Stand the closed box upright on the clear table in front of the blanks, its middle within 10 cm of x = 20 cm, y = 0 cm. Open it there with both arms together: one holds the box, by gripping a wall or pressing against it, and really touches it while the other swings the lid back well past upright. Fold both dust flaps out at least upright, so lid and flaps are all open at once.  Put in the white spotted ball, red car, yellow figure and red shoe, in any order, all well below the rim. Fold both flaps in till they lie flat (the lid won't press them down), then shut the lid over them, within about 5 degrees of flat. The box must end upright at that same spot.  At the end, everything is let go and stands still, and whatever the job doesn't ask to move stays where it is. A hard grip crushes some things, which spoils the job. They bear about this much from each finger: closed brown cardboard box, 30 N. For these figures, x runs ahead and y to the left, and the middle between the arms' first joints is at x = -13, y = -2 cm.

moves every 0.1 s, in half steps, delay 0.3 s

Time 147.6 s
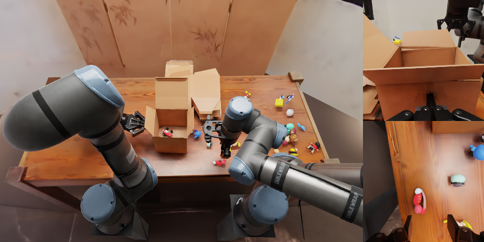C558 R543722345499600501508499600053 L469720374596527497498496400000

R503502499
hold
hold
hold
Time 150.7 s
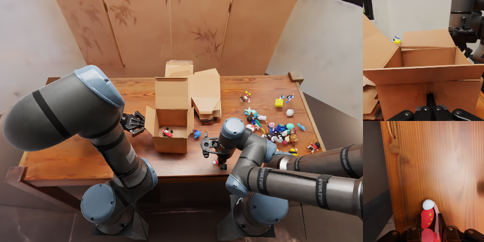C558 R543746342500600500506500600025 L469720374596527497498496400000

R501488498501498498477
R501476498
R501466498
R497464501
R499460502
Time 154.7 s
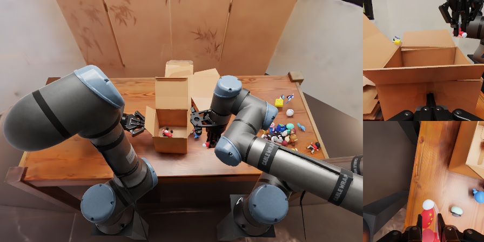C558 R526704346492599488476510597024 L469720374596527497498496400000

R405352550490450533490
R425378542492458529490
R445410533495470522490
R464442522497480514490
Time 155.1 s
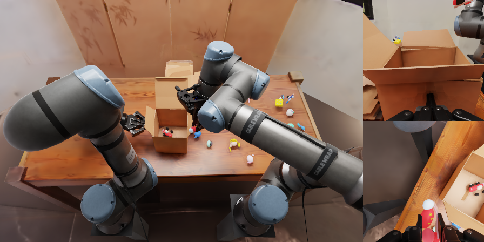C558 R511682352483596477450511586024 L469720374596527497498496400000

R480468512498488508490
R489484508498494504490
R495494504
hold
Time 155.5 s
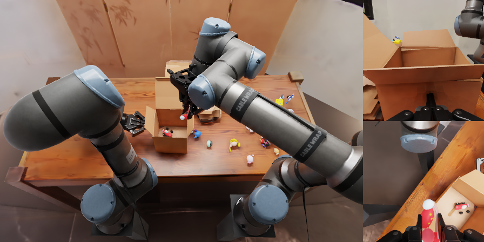C558 R504670356477593472437508577024 L469720374596527497498496400000

hold
hold
hold
hold
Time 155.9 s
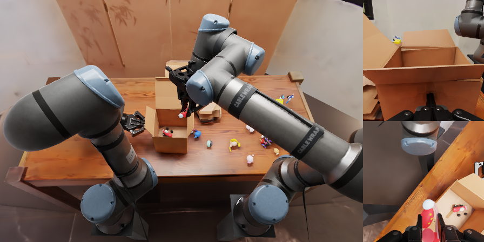C558 R503668357476593471436507576024 L469720374596527497498496400000

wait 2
R494508504
R479534514
R458572530
R437620544
R421666554
R412706558
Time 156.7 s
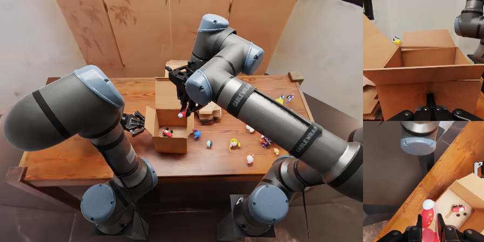C558 R502670358476593471436507576024 L469720374596527497498496400000

R414736555
R435690539
R445698528
R455702518
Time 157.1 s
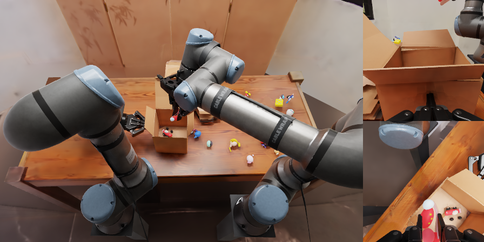C558 R493687364476593471436507576023 L469720374596527497498496400000

R461710510
R472704502
R482678495
R490636493
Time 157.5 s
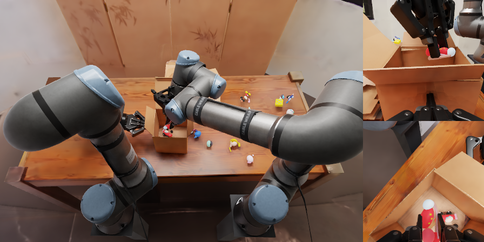C558 R485712368476593471436507576023 L469720374596527497498496400000

R495588493
R498552495
R498526495
R500514496
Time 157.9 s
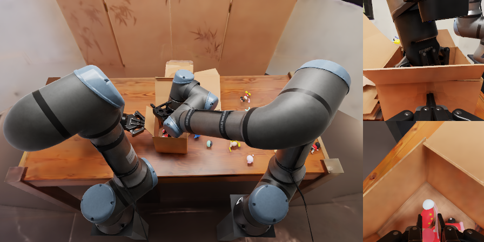C558 R483734369476593471436507576023 L469720374596527497498496400000

R499506497
hold
hold
hold
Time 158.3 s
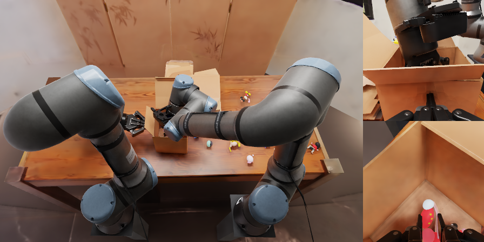C558 R482738368476593471436507576023 L469720374596527497498496400000

R500496500500500500514
R500494500500500500512
R500494500500500500512
R500494500500500500512
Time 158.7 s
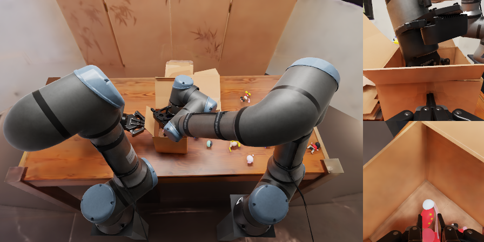C558 R482739368476593471436508576023 L469720374596527497498496400000

R499496502502500501507
R499496502
hold
R501488503
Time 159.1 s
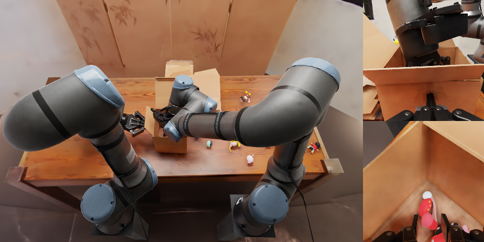C558 R483739368476593470436508576035 L469720374596527497498496400000

R504464506
R510424512
R518376518
R531330518
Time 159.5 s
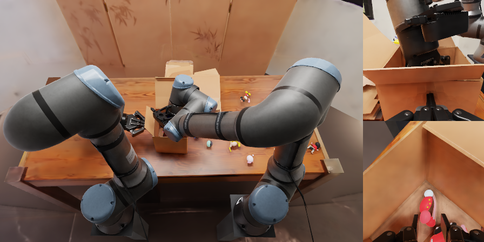C558 R482738368476593471436507576035 L469720374596527497498496400000

R547290513
R566264502
R582250488
R568306485
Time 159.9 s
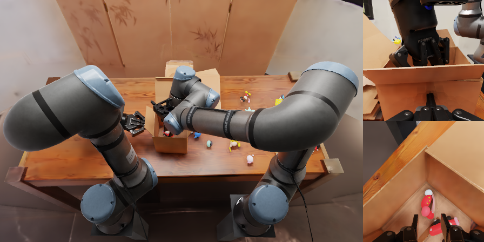C558 R484725370476593471436507576035 L469720374596527497498496400000

R576314474
R578330466
R577344463
R566374466
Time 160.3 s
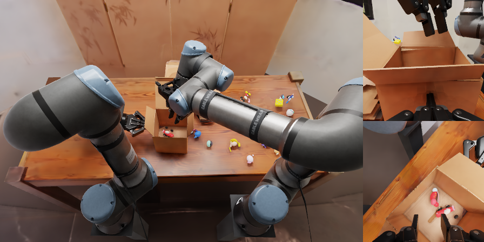C558 R492697369476593471436507576035 L469720374596527497498496400000

R548414475
R531448484
R515474492
R508488497
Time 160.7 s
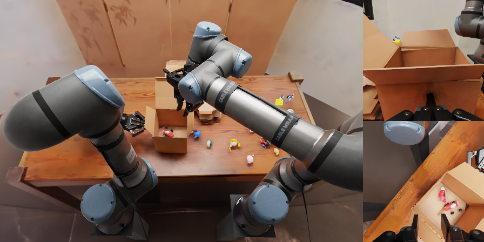C558 R500679365476593471436507576035 L469720374596527497498496400000

R503494499
hold
hold
hold
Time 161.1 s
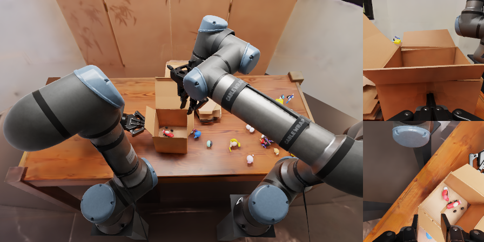C558 R503674364476593471436507576035 L469720374596527497498496400000

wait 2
R504506502
R515520505504494500500
R530540511509486500500
R552564517515478501500
R573586524521468502500
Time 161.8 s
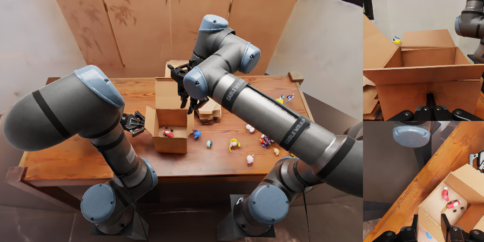C558 R503673364476593471435507576035 L469720374596527497498496400000

R595608526526460502500
R614626527530452499500
R631640524532444498500
R647648519534440495500
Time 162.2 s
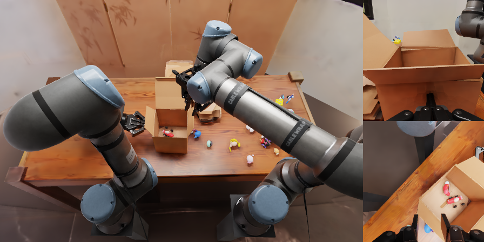C558 R509680366478594475429502571035 L469720374596527497498496400000

R658652511533436492500
R665652503532434489500
R666648492529434488500
R663640484527436487500
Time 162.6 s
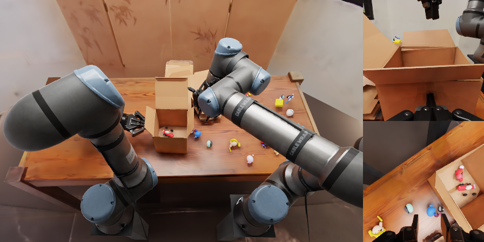C558 R524696369483597483416495553035 L469720374596527497498496400000

R655630478523440485500
R642614473521446486500
R625598471516452486500
R601578473513460488500
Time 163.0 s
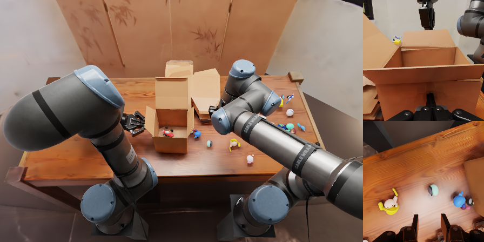C558 R543714369491599492404493527035 L469720374596527497498496400000

R574556477509470491500
R548536484505482494500
R528522489503490495500
R516512495
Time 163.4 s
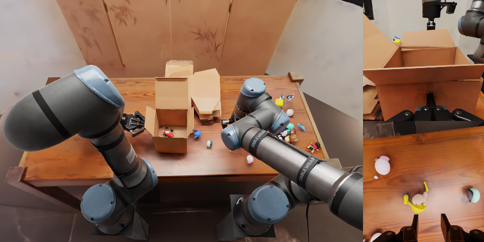C558 R559726366497600498400498507035 L469720374596527497498496400000

R508506497
R504504497
hold
hold
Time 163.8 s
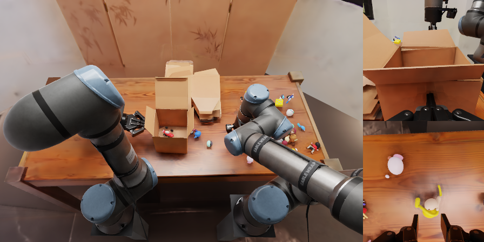C558 R563729365500600500400500501035 L469720374596527497498496400000

hold
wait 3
R500508500500506500535
R498516499500510500535
R498526499500516500535
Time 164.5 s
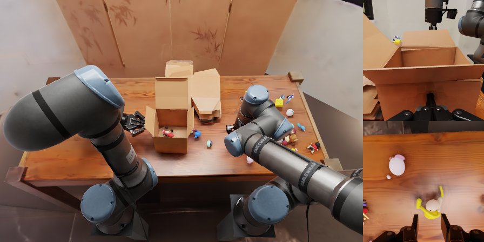C558 R564730364500600500400500500035 L469720374596527497498496400000

R497530496500518500535
R497534496500520500521
R497536496500522500506
R499540497500518500500
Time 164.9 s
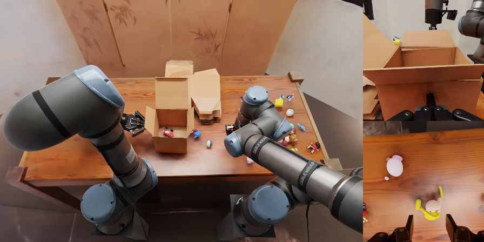C558 R563731364500600500400500504057 L469720374596527497498496400000

R499544497500512500500
R500544500500506500500
R500546500
R500548500
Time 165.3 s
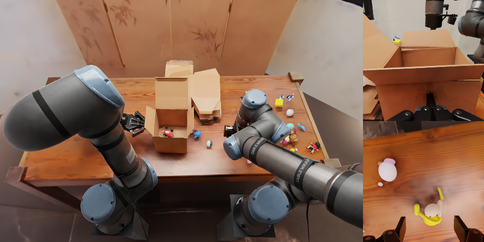C558 R563736364500600500401500512070 L469720374596527497498496400000

R500548500
R501542498
R501538498
R501528498500500500460
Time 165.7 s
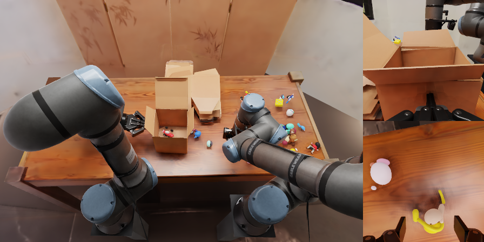C558 R563741364500600500401500514070 L469720374596527497498496400000

R500518500500500500460
R500512500500500500460
R500506500
R500504500500500500460
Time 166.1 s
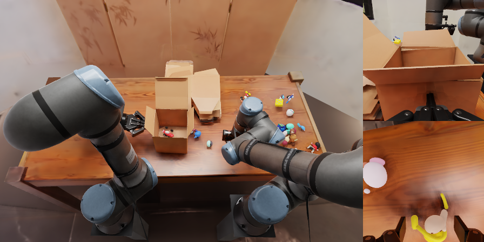C558 R563746364500600500401500514070 L469720374596527497498496400000

R500502500500500500460
R501502498500500500460
R501502498500500500460
R501490498498500499460
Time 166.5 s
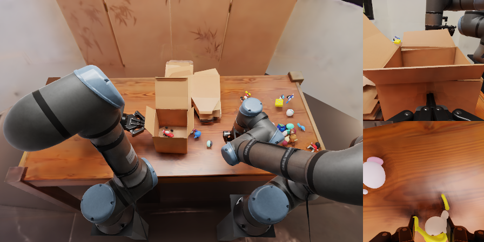C558 R563747364500600500401500514044 L469720374596527497498496400000

R501478498
R501466498
R500466500
R499460502
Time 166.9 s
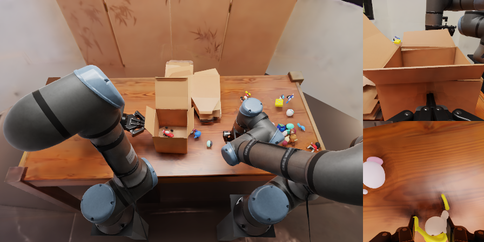C558 R563746364500600500401500514043 L469720374596527497498496400000

R499458502
R499454502
R499462502
R499460502
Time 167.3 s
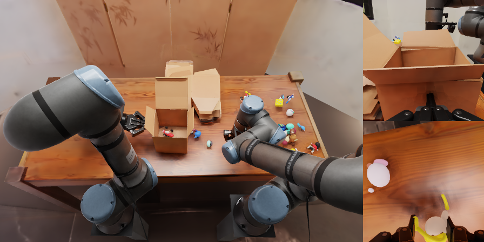C558 R563742364501600500401501514043 L469720374596527497498496400000

R500458500
R500454500
R500460500
R499458502
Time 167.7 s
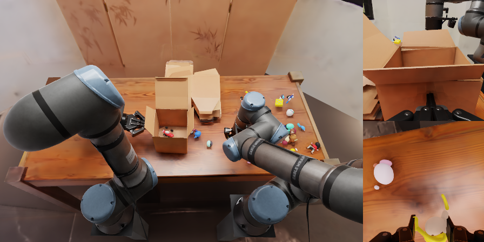C558 R563738364501600500401501514043 L469720374596527497498496400000

R499458502
R499454502
R500462500
R500472500
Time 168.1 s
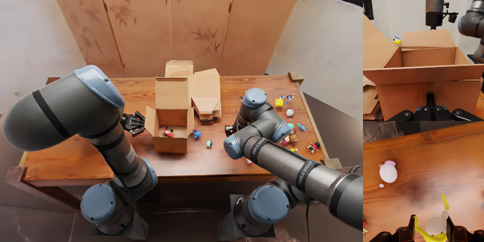C558 R563733364501600500401501514043 L469720374596527497498496400000

R500482500
R500490500
R499494502
hold
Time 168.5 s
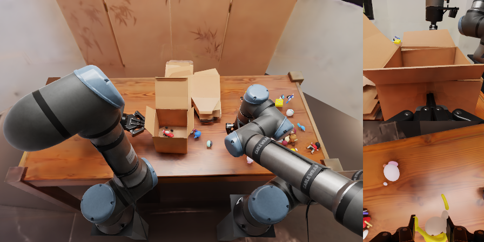C558 R563728364501600500401501514043 L469720374596527497498496400000

hold
hold
hold
hold
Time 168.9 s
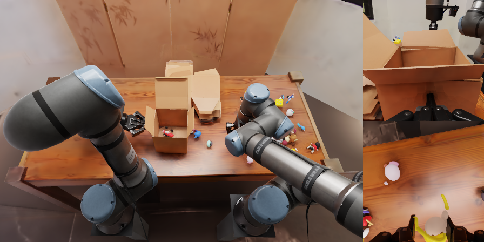C558 R563727364501600500401501514043 L469720374596527497498496400000

hold
R495496502499498502490
R478480511496492500490
R452456520492482498490
R421428532486468497490
R387398537480456495490
R360370537476444494490
R336346531472436493490
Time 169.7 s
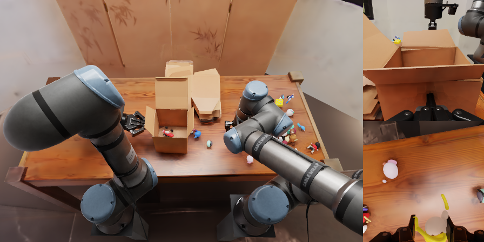C558 R561725365501600498401501511043 L469720374596527497498496400000

R320328518469430491490
R312314503467426490490
R356356496472442493490
R358352484472442493490
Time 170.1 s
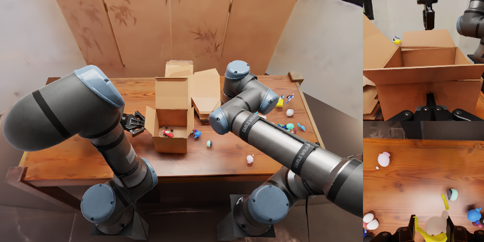C558 R545711370504599489401503490043 L469720374596527497498496400000

R364352471472442493490
R362344459471440492490
R367344448471440492490
R382356445473446491490
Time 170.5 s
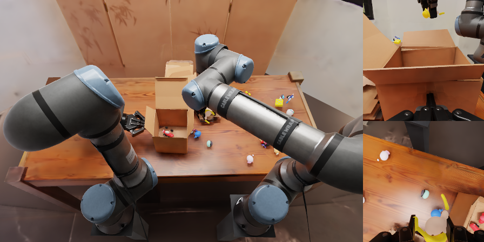C558 R525691370512597479407503463043 L469720374596527497498496400000

R406378447477454493490
R432408457483466494490
R457440469488478496490
R476466481495486497490
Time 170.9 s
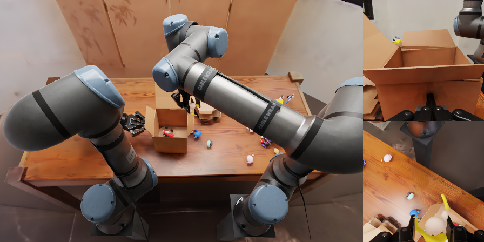C558 R509673365521594472419501441043 L469720374596527497498496400000

R488482489496492498490
R494492495
R497496496
hold
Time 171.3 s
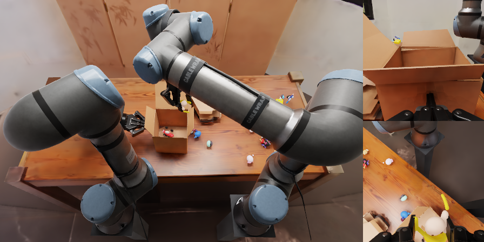C558 R503664361526591469426498433043 L469720374596527497498496400000

hold
hold
hold
hold
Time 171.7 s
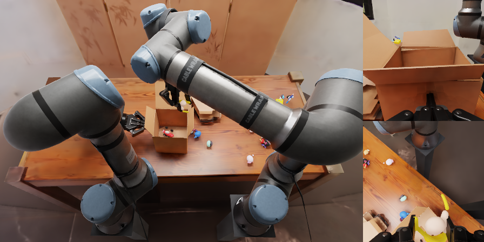C558 R502664361527591469427498432043 L469720374596527497498496400000

hold
R495512504
R484544514
R467594526
R451652535
R441706542
R442750543
R457706532
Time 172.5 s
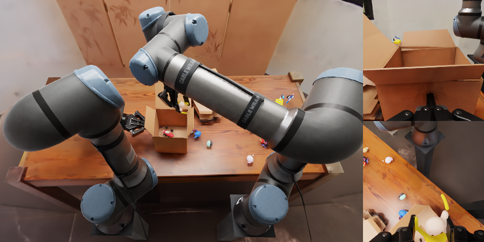C558 R500668362527591469427498431043 L469720374596527497498496400000

R469722525
R483730516
R494744508
R504738500
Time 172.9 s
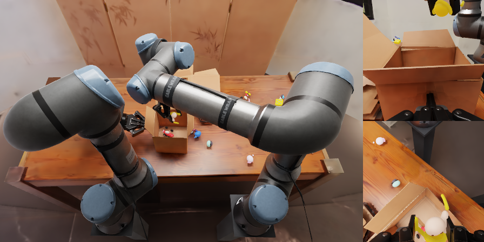C558 R493694367527591469427498431043 L469720374596527497498496400000

R513710496
R517660493
R514606494
R512562495
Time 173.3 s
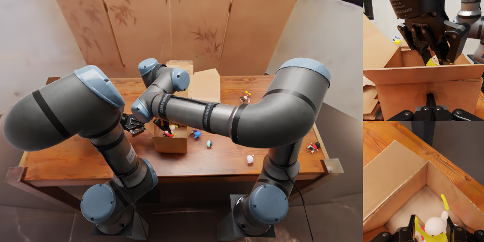C558 R491722368527591469427498431043 L469720374596527497498496400000

R508532497
R505516498
R503508499
R502504501
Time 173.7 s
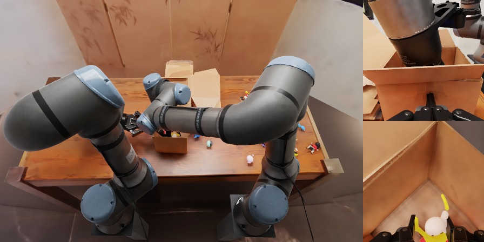C558 R493737367527591469427498431043 L469720374596527497498496400000

hold
hold
R502498501500502500514
R500496500500500500512
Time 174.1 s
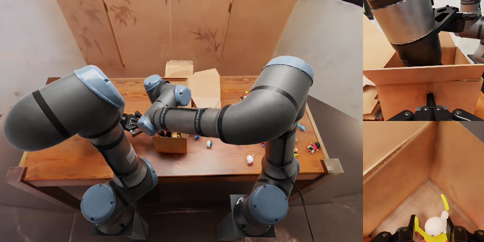C558 R493738367527591469427498431043 L469720374596527497498496400000

R500496500500500500512
R500496500500500500512
R500496500500500500509
R498496499
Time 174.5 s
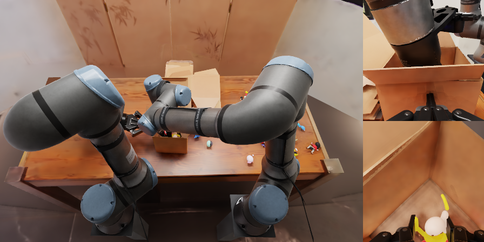C558 R493738367527591469427498432045 L469720374596527497498496400000

R497496501
hold
R496484503
R494444504
